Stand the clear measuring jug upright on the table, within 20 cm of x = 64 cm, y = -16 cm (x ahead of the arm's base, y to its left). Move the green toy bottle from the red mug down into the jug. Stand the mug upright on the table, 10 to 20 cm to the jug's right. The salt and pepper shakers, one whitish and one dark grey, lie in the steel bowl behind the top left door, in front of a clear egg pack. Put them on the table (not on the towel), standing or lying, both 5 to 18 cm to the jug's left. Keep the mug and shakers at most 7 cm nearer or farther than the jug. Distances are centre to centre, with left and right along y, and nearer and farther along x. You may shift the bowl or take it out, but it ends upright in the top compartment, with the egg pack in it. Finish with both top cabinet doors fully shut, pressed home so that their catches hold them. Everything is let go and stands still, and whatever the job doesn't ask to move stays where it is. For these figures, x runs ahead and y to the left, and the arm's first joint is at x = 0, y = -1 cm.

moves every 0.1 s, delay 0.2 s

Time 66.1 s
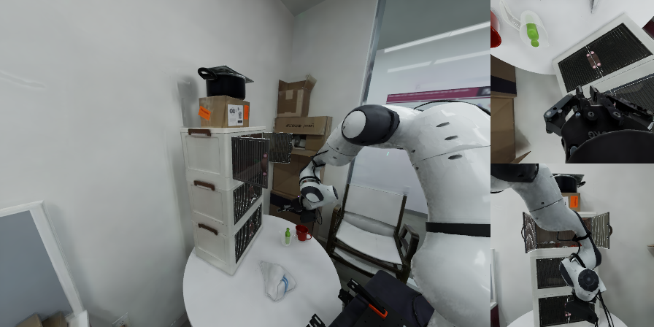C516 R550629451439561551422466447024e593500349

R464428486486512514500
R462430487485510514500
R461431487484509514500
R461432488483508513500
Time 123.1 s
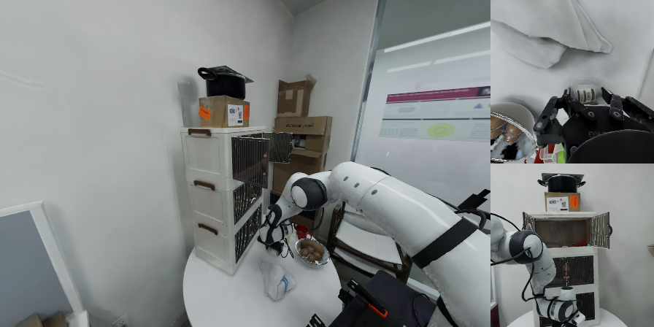C516 R542702439506600504418503558073e563552363

R495508502
R496508501501500501514
R498506501501500501514
R499504501501500500514
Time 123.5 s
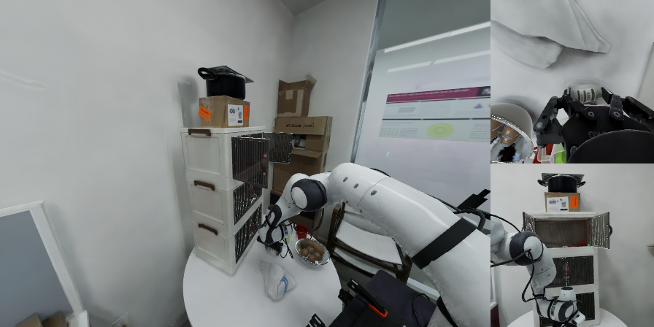C516 R541703439505600504419501558073e564553363

R499501501500500500508
hold
R500498500
R500498499
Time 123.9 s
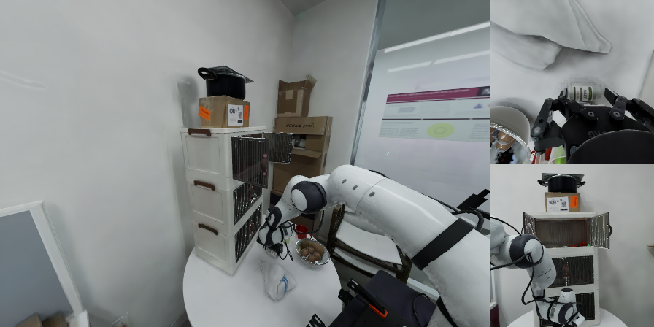C516 R541705440504600505418500558087e564555363

R501499498
R501499498
R501499498
R501499498
R501494498
R501488497
R500473497
R500459495
R500441493499500499460
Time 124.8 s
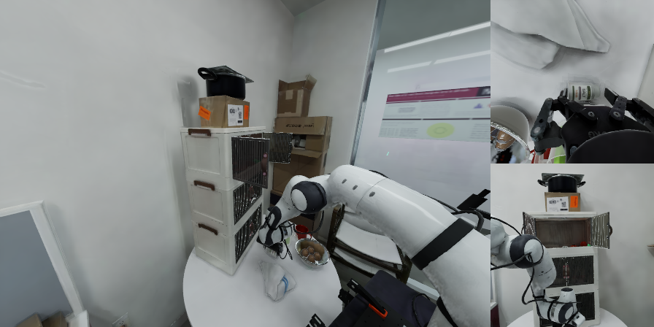C516 R540704441504600506418500558087e564554363

R501428489498500499460
R502418486498500499460
R504413484498500499460
R505434482498499498461
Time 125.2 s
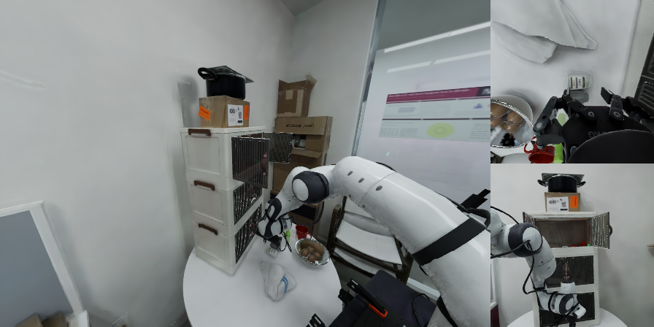C516 R539691443503600507419499558070e564544363

R507458480498499498469
R507481480498499498479
R507495483498499498488
R506499486
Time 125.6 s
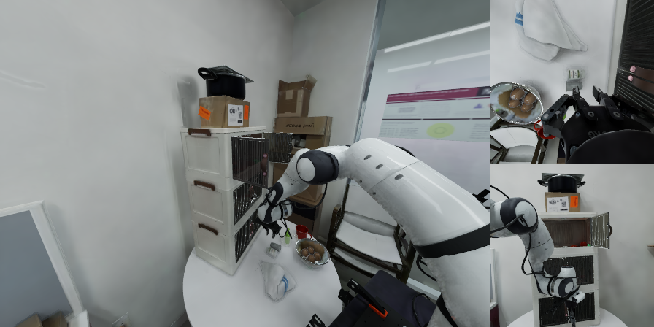C516 R538673443503600506419499559034e565528359

R504498490
R503495494
R502494498
R502494500
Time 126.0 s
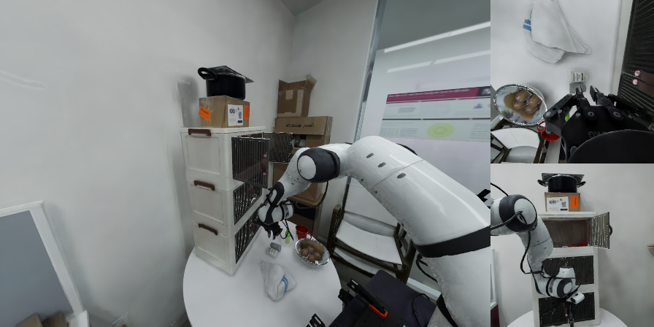C516 R540673439503600504419501558026e565527359

R503496502
R502499502
R501501501
R500503501
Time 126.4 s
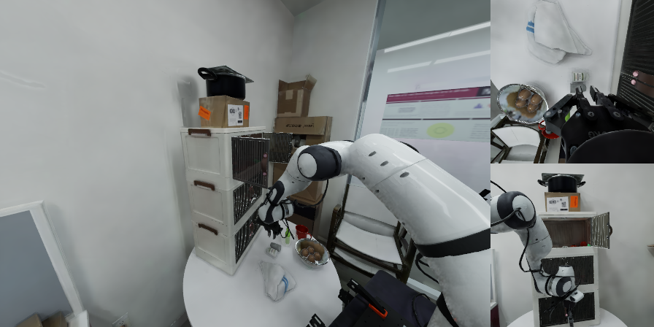C516 R540671439504600504418501558026e565525358

R500503501
R499502502
R500502502
R500502502
R499502502
R499502502
R499502502
R501502502e500502501
R507503502e503502502
R516504502498500500500e506502504
R528506501496499500500e511502506
R538507500494499501500e518502508
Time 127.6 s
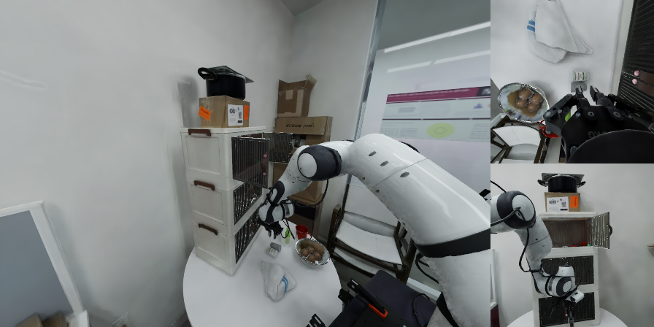C516 R541671439505600504418501558026e565525358

R548508497491499503500e524501510
R555508494489499504500e528501510
R559507490488499506500e532500510
R561507487488499508500e535500510
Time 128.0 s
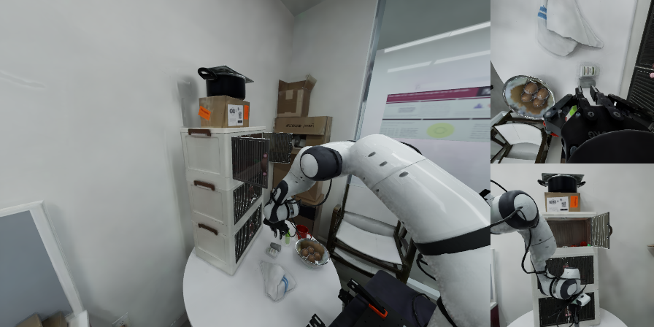C516 R552673439505600501417504556026e569525360

R561507484488498510500e538500509
R561506480488497512500e540500508
R560505478489497515500e542500507
R558504476490497517500e544500506
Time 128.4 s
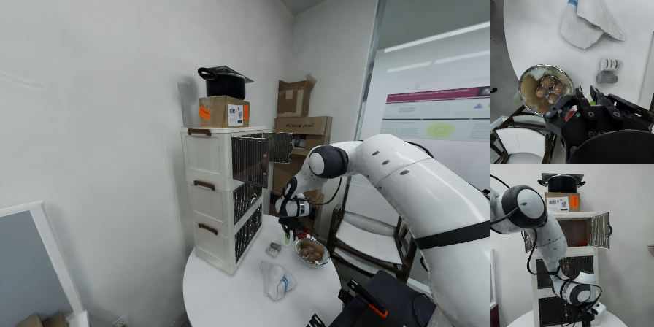C516 R573676437500600490416506554026e579526363

R554502475492497519500e545500504
R550501474494497521500e546500502
R546499475497497523500e547500500
R542497477500497525500e547501498
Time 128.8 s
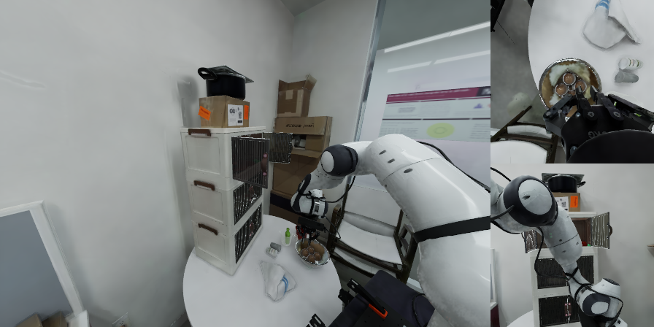C516 R593678430487597481414499551026e591526364

R538495479503498525500e546501496
R534493482506498525500e546501494
R531491485509499525500e544500492
R528489488511499524500e542500491
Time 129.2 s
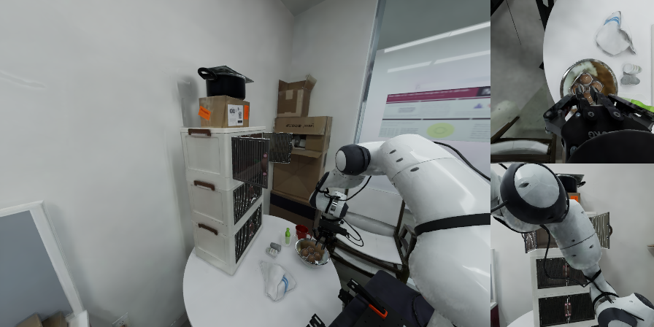C516 R609678423468593480414481548026e605526364

R525487491514500523500e540500490
R523486495515500521500e537500489
R521485498516501519500e534500488
R519485500517501517500e531500488
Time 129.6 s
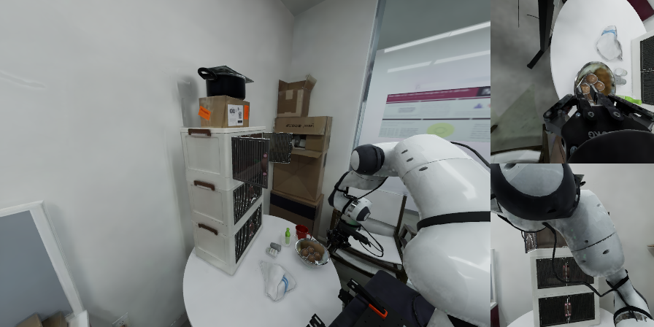C516 R621676418450586489420459543026e617526361

R516486502516502515500e528500489
R514486503515502513500e524500490
R510487504514502511500e520500491
R506489506512502509500e515500493
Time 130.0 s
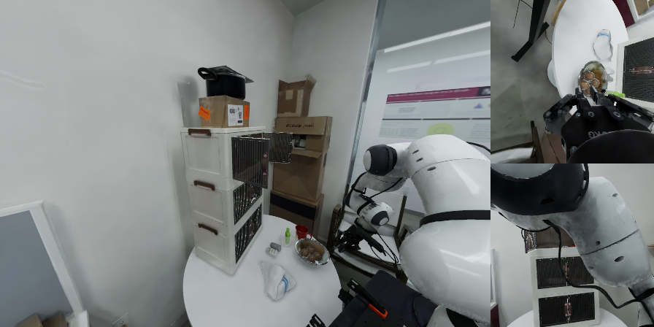C516 R629673416439579501427443536026e626526358

R502491506509502507500e510500495
R498493506506501505500e506500497
R495494506504501504500
R494494506503501504500
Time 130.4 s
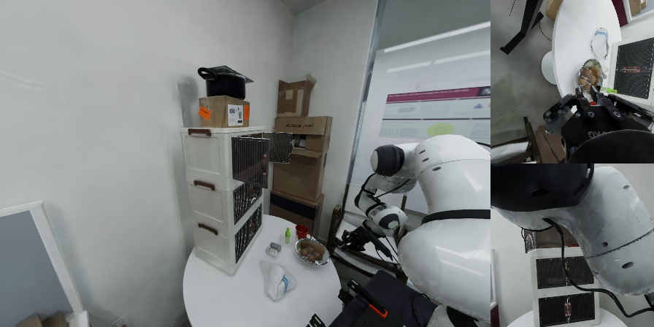C516 R633671415435575509430436531026e630526356

R494494506503501504500
R494494506502501504500
R495495505502501503500
R497496504
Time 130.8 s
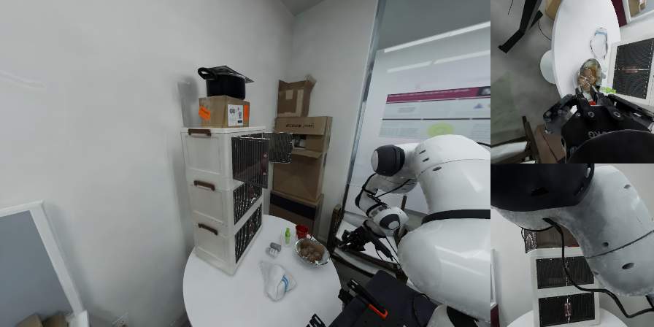C516 R633671416434574509431434530026e630527356

R499497504
R500498503
R500498502
R501498502
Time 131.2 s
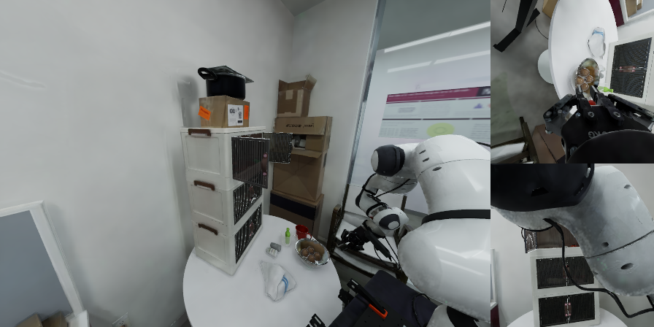C516 R632670416432573511432433530026e630527356

hold
hold
hold
hold
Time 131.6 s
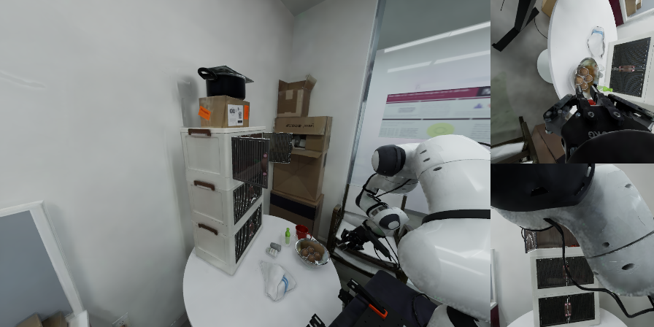C516 R632670417432573511433432530026e631527356

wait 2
R497506500
R495512501
R489525503
R485539504
R487541505
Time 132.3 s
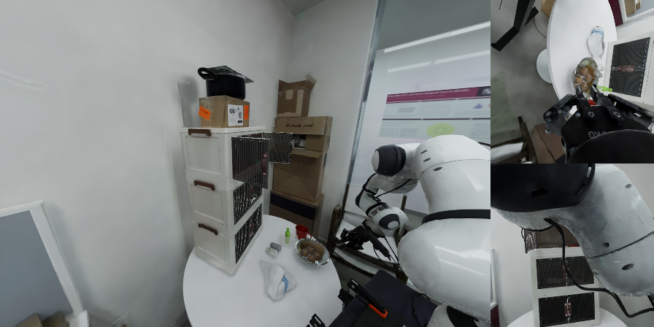C516 R631670417432572511433432530026e631527356

R484547507
R482549508
R487540508
R487535508
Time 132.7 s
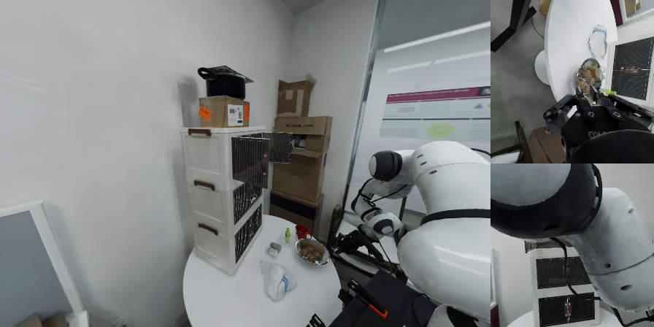C516 R625678418430571511434431530026e631533358

R488531507500500497500
R489527507500500497500
R490525506500500497500
R494521505500500497500
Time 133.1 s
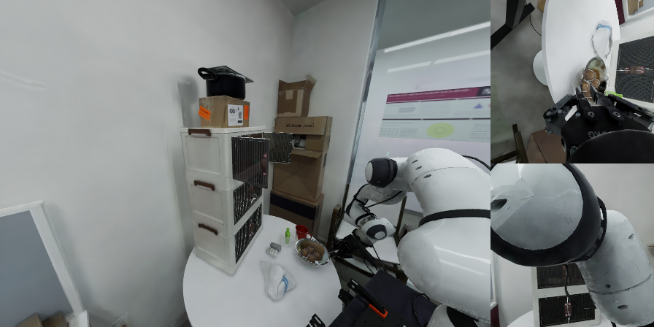C516 R620686419430570511435430530026e630539360

R498517503500501496500
R501514503500501496500
R502511502500501496500
R502511501500500497500
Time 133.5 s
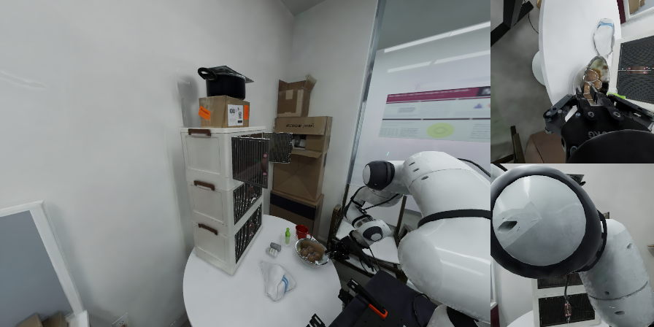C516 R618689420430570511435430530026e629542361

R502511501500500497500
R501510500500500497474
R501508500500500498474
R501505499500500499477
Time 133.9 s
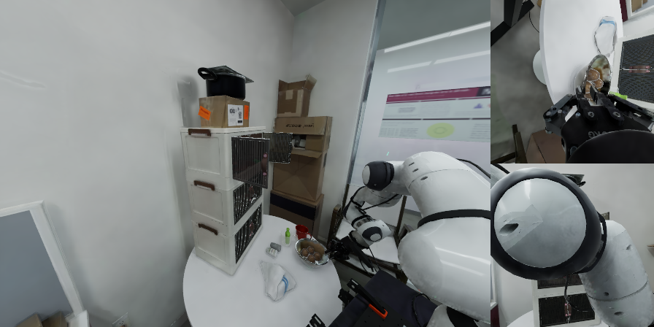C516 R618690420431571512434431530024e629542361

R502501500500499499487
R502500499500500500490
R502500499500500500490
R502500499500500500490
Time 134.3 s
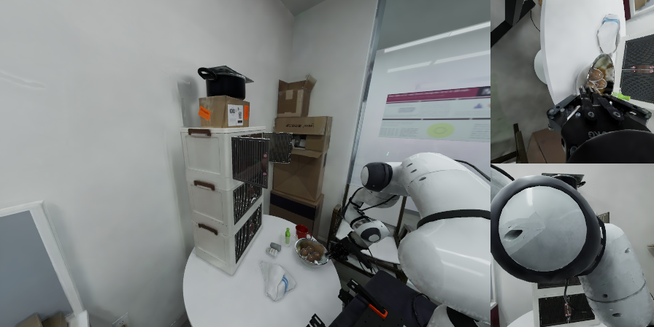C516 R618692421432572512433432530010e628543362

R502500499
R502500499
hold
hold
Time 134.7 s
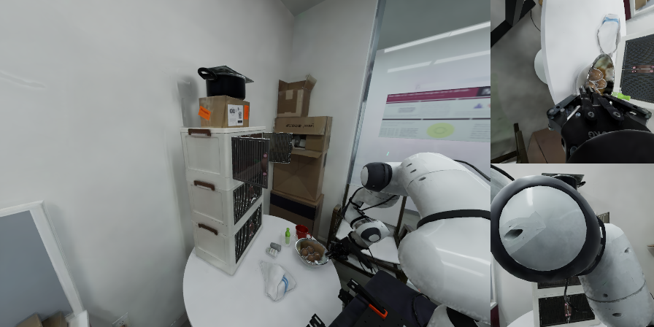C516 R618692421432572512433432530010e628543362

R499497499
R499494499
R499486499
R499477499
R499466499
R497456499
R494458497
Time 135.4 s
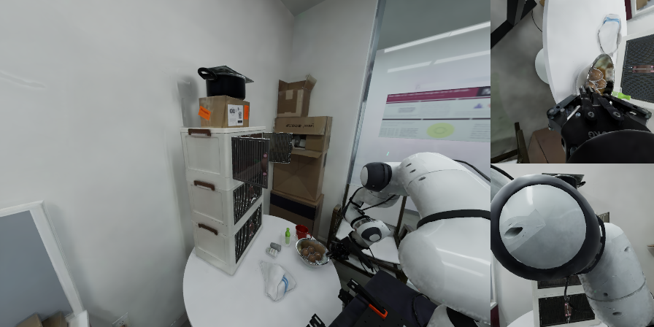C516 R619691421433573512432433530010e628542362

R492465494
R491474492498500503490
R490480491498500503490
R491483491498500503490
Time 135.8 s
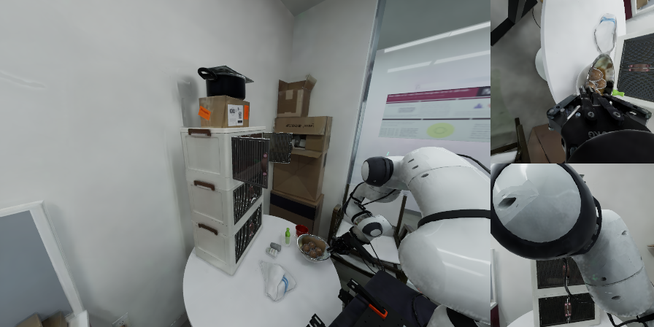C516 R621685423434574513431433529010e627537361

R492485493498500502490
R495488496
R497493498
R499497499
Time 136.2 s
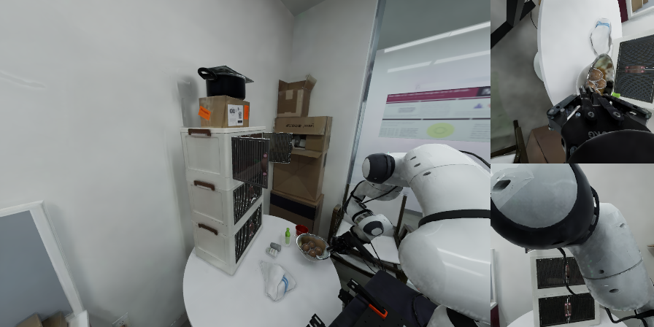C516 R619682421432573512433432529010e627534360

hold
R500503500
R500503501
R500503502
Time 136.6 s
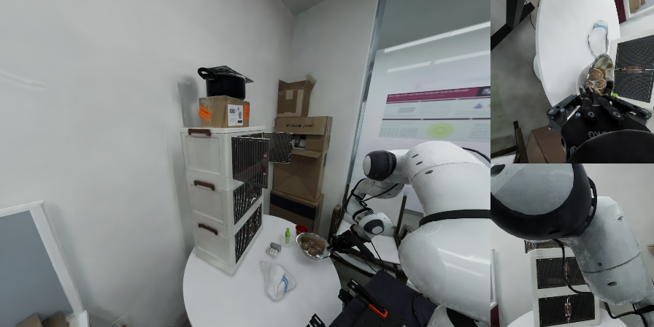C516 R618679420432573511433432530010e627532360

R500503502
R500503503
R501503502
R501503502
R502503502
R502503502
R498496504
R495489505
R485470508500498500490
R476451511
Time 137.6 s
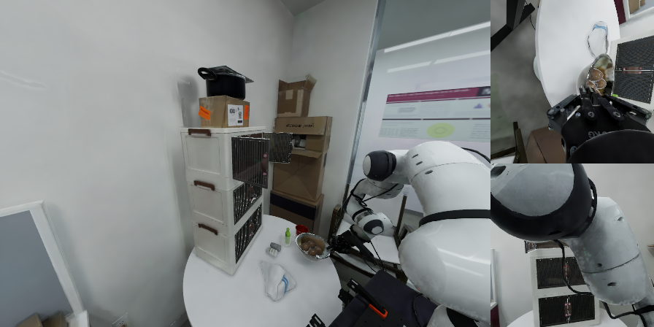C516 R618680420432572511433432530010e626532360

R468433511500496500490
R462421508500495500490
R459416503499495500490
R470436496499497499490
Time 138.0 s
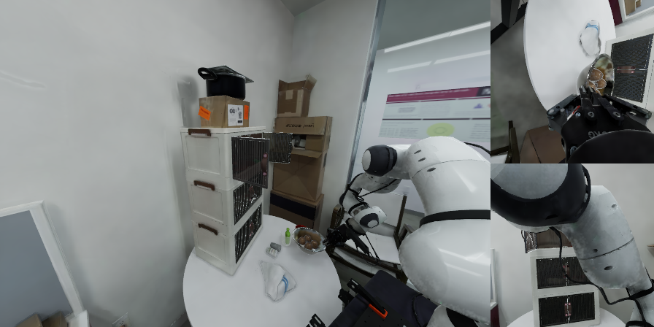C516 R612670425431572510433432528010e624526359

R470438494499497499490
R470437492499497500490
R466431494499497500490
R463423496499497500490
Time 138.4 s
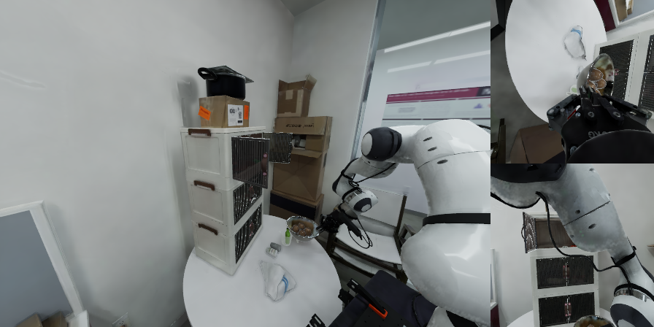C516 R603651429431572507431432525010e617513355

R460419497499497500490
R460418495499497500490
R460419494
R462420493500498500490
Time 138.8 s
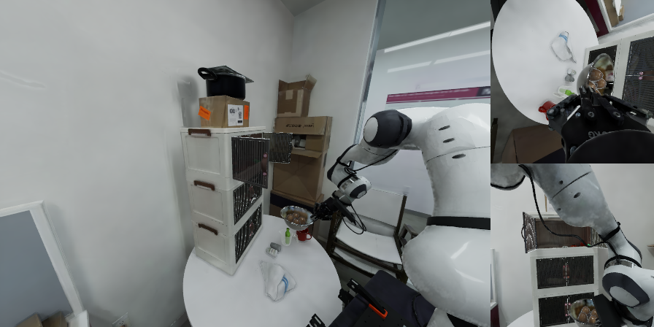C516 R593632432431572505431432523010e611501348

R462421492500498500490
R463422492500498501490
R463422492500498501490
R463423492
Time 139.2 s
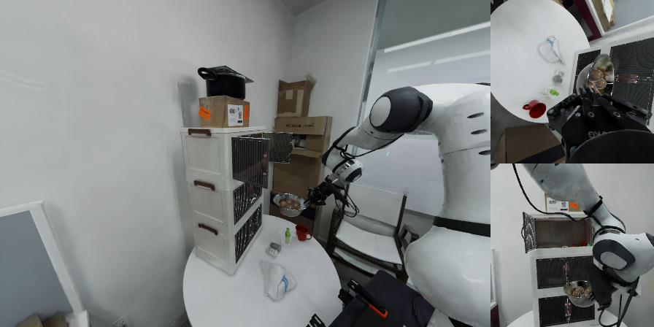C516 R582609434431572503430432521010e605491338

R463423491500498500490
R463424491
R463423492
R463422493
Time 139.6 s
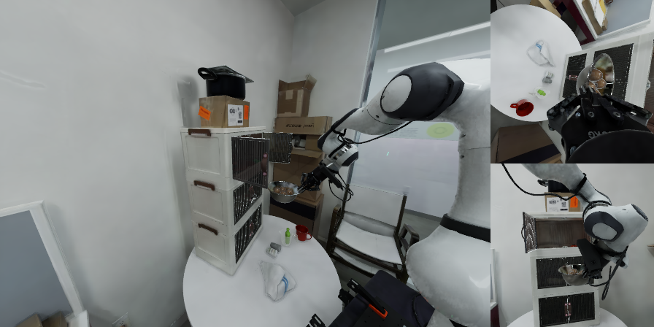C516 R571588434431572501430432520010e601484329

R464422494
R464422493
R464423493
R461427494500498501490
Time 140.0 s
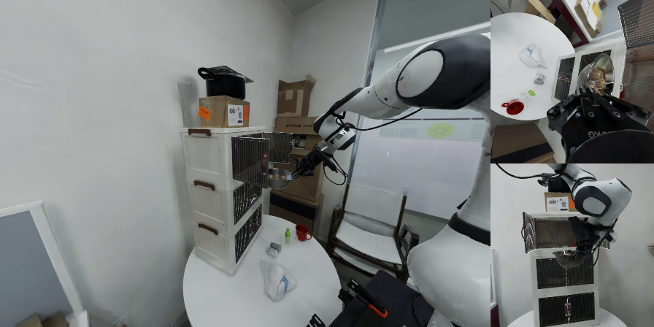C516 R561566433431572501429432519010e598479319

R458431495
R455452501
R452472507500500501490
R454489511500501501490
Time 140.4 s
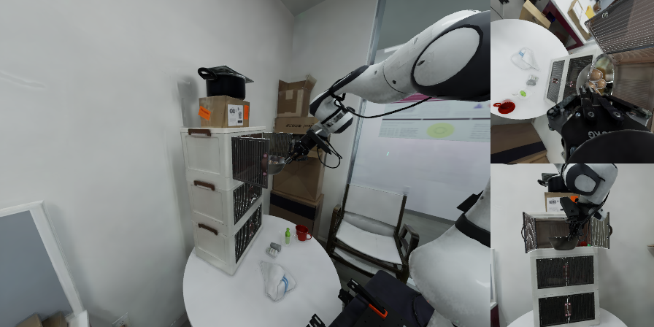C516 R550545431431572501429432519010e596477313

R454498516500503501490
R453500520500503501490
R454499521501503501490
R452497522501503501490
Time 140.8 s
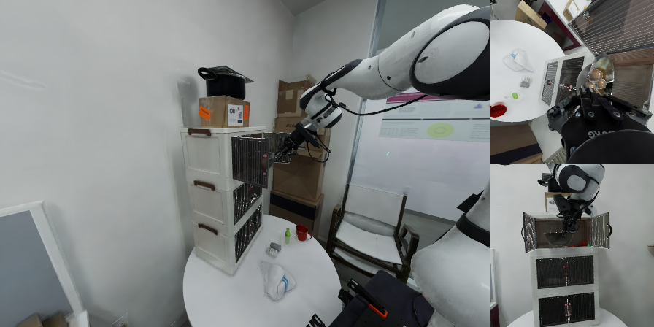C516 R537541432431573500429433519010e594477313

R451496522501504501490
R454496521501504501490
R453497518501503502490
R451497515
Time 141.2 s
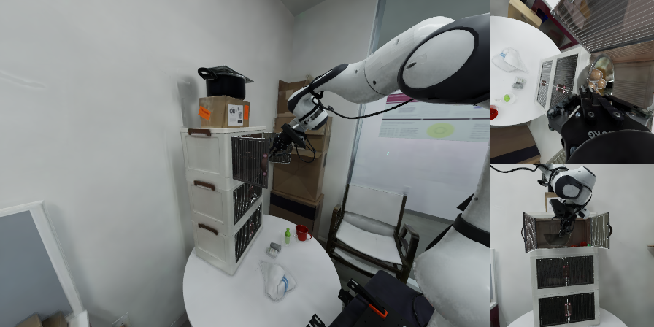C516 R524542436432573502429433522010e591478317

R460497512
R458498509
R455498507
R464497507
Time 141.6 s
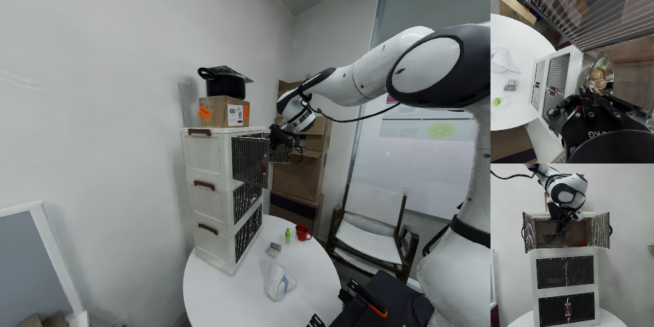C516 R511542438431572503430432522010e588480321

R460498506
R457498506
R465498507
R466506508
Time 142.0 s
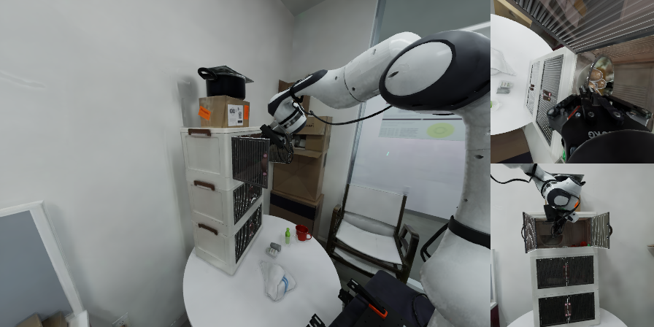C516 R501543437431572503430432522010e586481323

R470513509
R473520511
R475522511
R478520510
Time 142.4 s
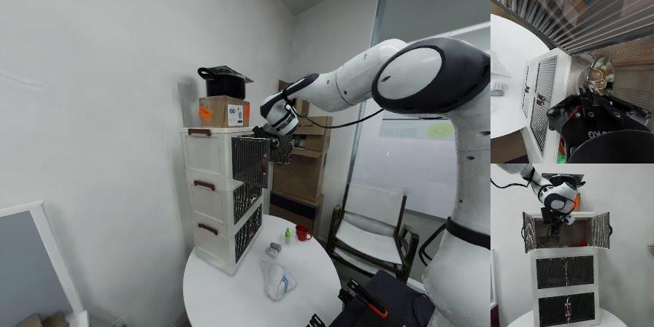C516 R492546438431572503430432522010e584483326

R482516510
R485511509
R487508508
R488506507
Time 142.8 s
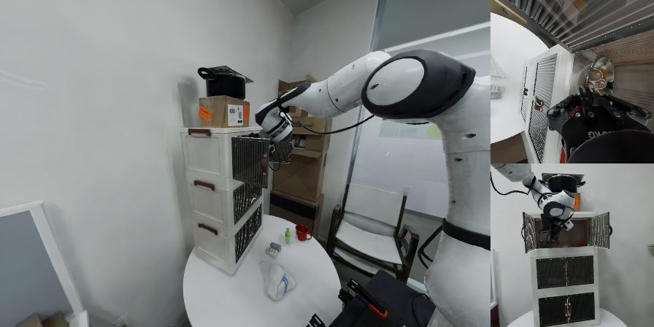C516 R488553439431573503430433524010e582485329

R489502507
R489503507
R490503507503500501490
R490505507503500501490
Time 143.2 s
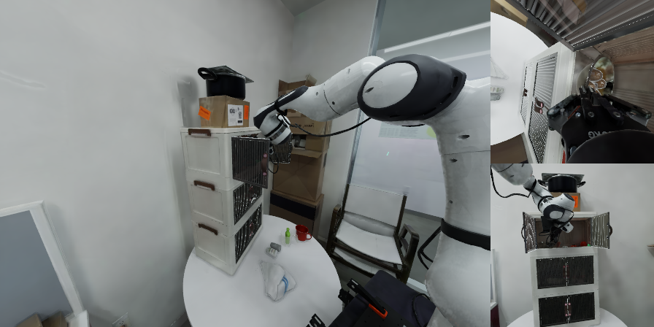C516 R487556439431573503430433524010e581486331

R490504506503500501490
R491503505503500501490
R492500505503499501490
R493500505
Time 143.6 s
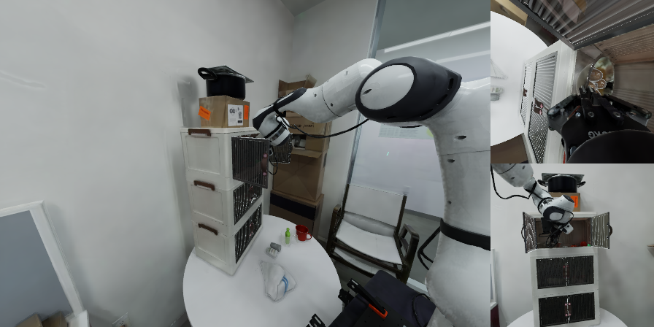C516 R486557440432573503430433525010e581487331

R494500505
R494500505
R494500504
R495500503
